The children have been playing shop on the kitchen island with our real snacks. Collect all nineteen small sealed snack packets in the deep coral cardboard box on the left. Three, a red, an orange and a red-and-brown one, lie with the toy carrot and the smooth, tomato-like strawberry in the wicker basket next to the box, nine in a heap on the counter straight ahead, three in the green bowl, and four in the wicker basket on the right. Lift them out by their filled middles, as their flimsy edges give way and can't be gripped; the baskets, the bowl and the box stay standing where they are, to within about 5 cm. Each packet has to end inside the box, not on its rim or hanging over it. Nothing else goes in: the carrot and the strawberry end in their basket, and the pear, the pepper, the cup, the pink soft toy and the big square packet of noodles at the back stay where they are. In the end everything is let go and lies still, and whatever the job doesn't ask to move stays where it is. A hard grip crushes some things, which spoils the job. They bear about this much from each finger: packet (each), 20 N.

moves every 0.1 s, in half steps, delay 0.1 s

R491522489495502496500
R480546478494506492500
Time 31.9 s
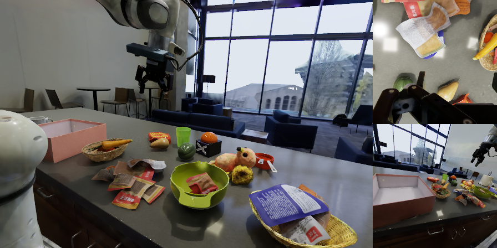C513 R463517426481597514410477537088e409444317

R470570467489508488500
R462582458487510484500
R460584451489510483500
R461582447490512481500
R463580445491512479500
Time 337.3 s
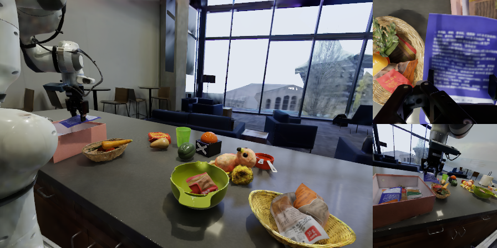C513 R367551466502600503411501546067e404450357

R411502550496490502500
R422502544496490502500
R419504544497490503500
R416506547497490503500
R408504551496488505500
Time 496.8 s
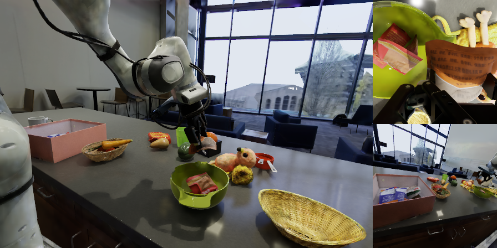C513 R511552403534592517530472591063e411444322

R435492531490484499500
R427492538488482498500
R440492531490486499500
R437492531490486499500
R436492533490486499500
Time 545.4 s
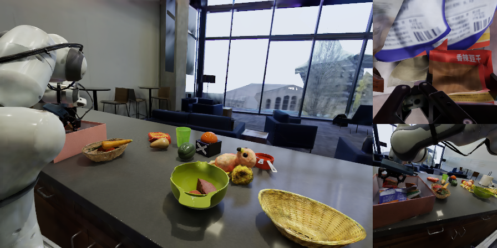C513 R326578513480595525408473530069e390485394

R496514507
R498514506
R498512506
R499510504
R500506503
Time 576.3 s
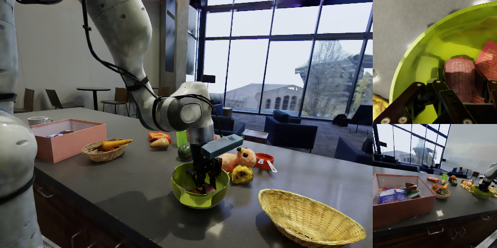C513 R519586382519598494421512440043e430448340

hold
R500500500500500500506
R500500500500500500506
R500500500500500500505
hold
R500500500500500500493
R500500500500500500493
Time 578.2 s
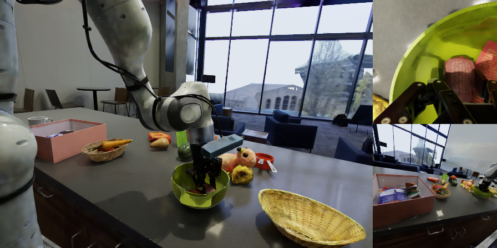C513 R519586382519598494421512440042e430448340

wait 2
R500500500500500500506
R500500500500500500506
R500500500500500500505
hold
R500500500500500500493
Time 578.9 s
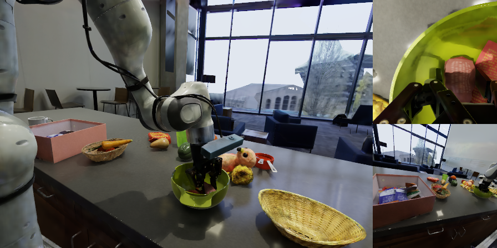C513 R519586382519598494421512440049e430448340

R500500500500500500493
R500500500500500500495
hold
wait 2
R500500500500500500506
R500500500500500500506
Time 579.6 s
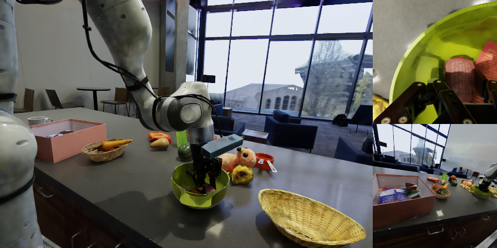C513 R519586382519598494421512440043e430448340

R500500500500500500505
hold
R500500500500500500493
R500500500500500500493
R500500500500500500494
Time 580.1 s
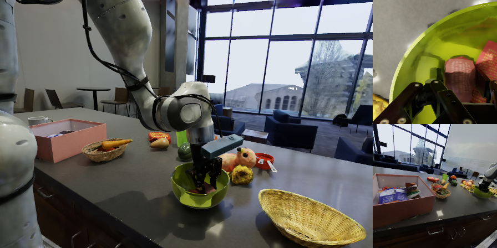C513 R519586382519598494421512440042e430448340

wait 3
R500480500
R500460500
R500428500
R498402499
R495376496
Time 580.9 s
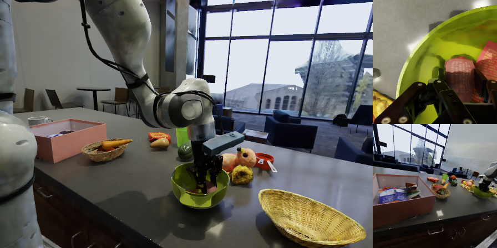C513 R520581383519598494421511440042e428447337

R494362495
R491358492
R491362492
R491402492
R491442492
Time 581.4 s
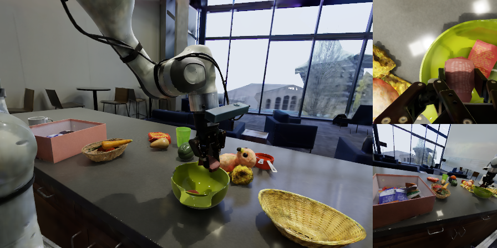C513 R520557383519598495421512441042e420444326

R492476491
R494494492
R496498492
R496498492
R497498495
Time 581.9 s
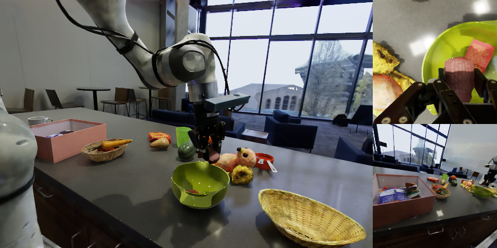C513 R520555382519598495421512440042e418444323

R497496497
R497496500
R497496500
R497496500
hold
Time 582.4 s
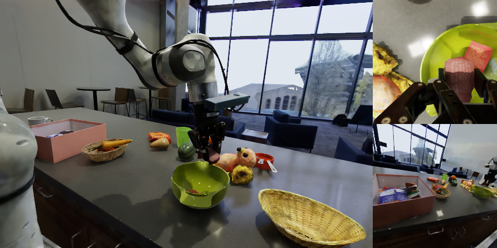C513 R519555382519598494421511439042e417444323

hold
hold
hold
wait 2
R475496511502504501500
R452488520502508501500
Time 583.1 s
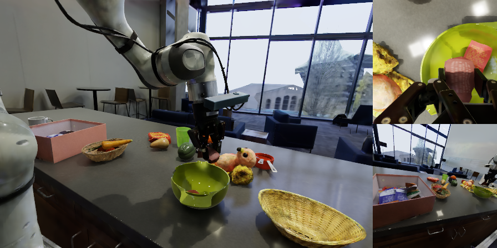C513 R519554382519598494421512440042e416444322

R426484529502510501500
R409482536502512501500
R402484536503512503500
R402490533503512503500
R403494531503512503500
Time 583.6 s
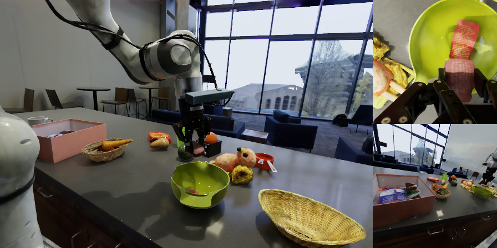C513 R505552389517598493416510446042e412444318

R402498533503514503500
R424500525503510503500
R423502527503512503500
R419502528505512504500
R408502535503514505500
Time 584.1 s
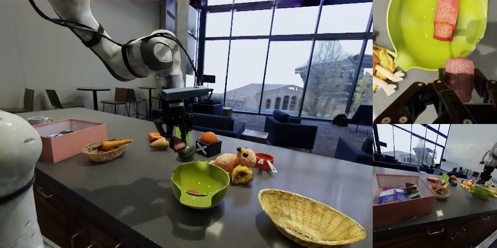C513 R491551394517598491413511452042e408444313

R421502533505510507500
R418502533505512507500
R415502533505512507500
R405504538505514507500
R421504533505512507500
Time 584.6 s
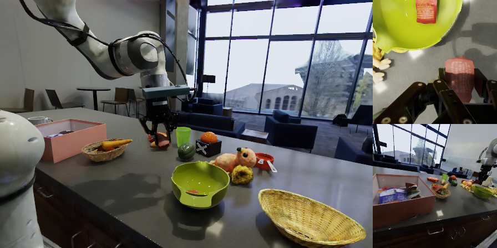C513 R476551400516598491410510458042e405445311

R418504533505512507500
R415502533504514508500
R405502535504514508500
R420502530502512507500
R419504531502512507500
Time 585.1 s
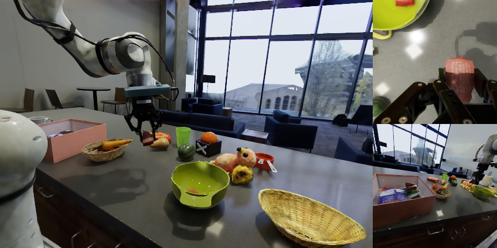C513 R462551406514599490407510465042e404445311

R415504533502512507500
R405504538504514508500
R422502531502512507500
R421502533502512507500
R416502534502512507500
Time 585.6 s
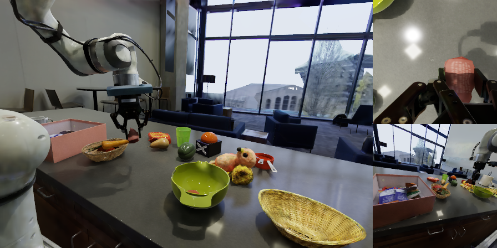C513 R449551411513599490405509471042e403445311

R406500541501514508500
R421500535501512508500
R420500540501512508500
R416500544501514508500
R406502549499514510500
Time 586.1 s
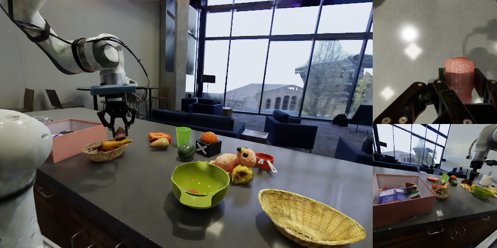C513 R435551415511599491403509478042e402445312

R422502544498512509500
R419504547498512509500
R415504549497514510500
R404504552497514510500
R419504544497512510500
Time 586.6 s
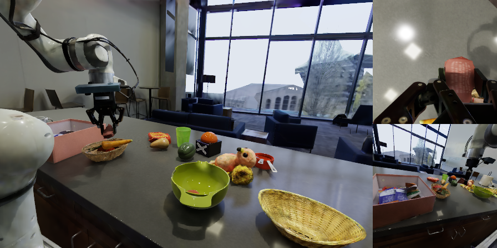C513 R421551421510599490401509486042e402445315

R416506547497512510500
R413506547497512510500
R402506551497514510500
R416506544497512510500
R413506545495512512500
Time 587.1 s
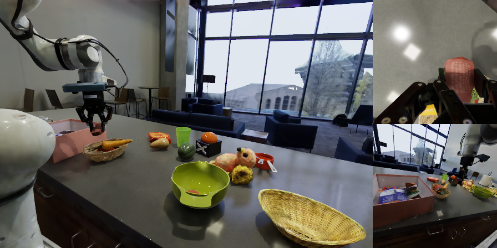C513 R407551427509599490401508492042e402444320

R409506546495514512500
R399504551495514512500
R413506545495512512500
R410506545494512510500
R407506545494514510500
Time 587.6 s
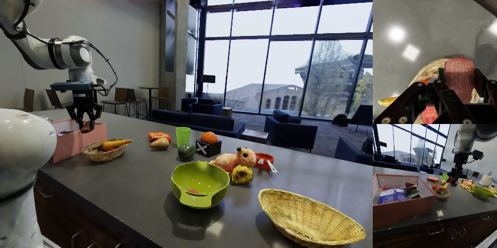C513 R394551433507599490400507499042e402444327

R396506549494514510500
R412508543494512510500
R409508544493512512500
R407508545493514512500
R399508549493514512500
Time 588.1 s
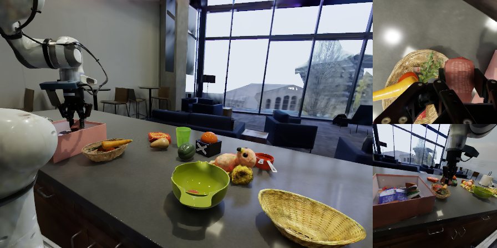C513 R380550438506599489400506506042e402444335

R413508542494512510500
R412508543494512510500
R410508545494512510500
R402506548492514509500
R417508543494510508500
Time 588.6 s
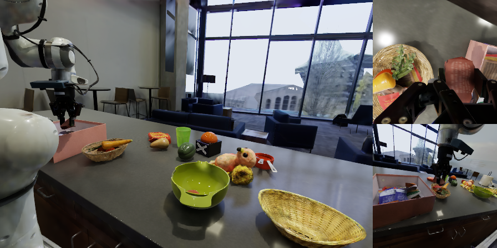C513 R365550444502599489401503514042e402446344

R417510546492510506500
R415510549492512506500
R407510552492512506500
R422510547493510505500
R419512547493510505500
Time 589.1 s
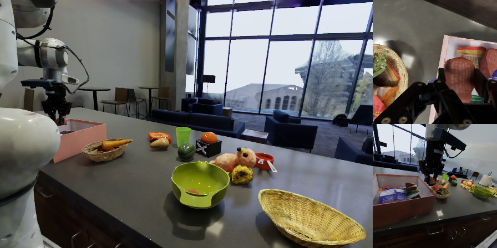C513 R351550450500599488402502521042e401449354

R415514549492512506500
R405514551492512506500
R420516545492510506500
R424534544492510506500
R429552545492512506500
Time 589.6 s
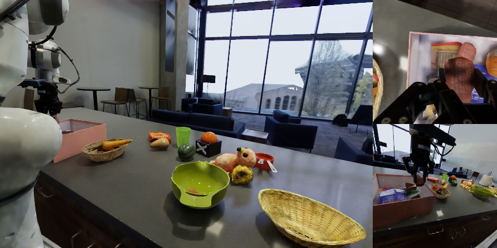C513 R338551455498599487404502527042e399454364

R425566546493514505500
R438558540495510506500
R451572537495506506500
R465582533498504506500
R474586531498504506500
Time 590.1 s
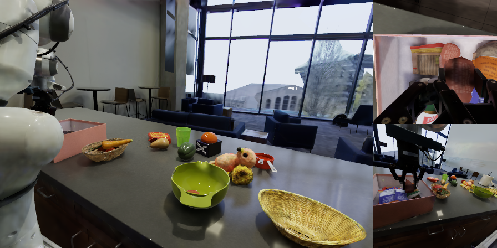C513 R329560458497599484405502532042e396460373

R477584528499502507500
R482562524500502506500
R485552521
R488546521
R487544518
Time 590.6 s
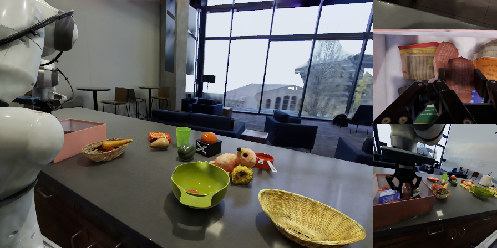C513 R327570460497599484405502532042e395464378

R489542517
R490542515
R491540516
R493540515
R493538515
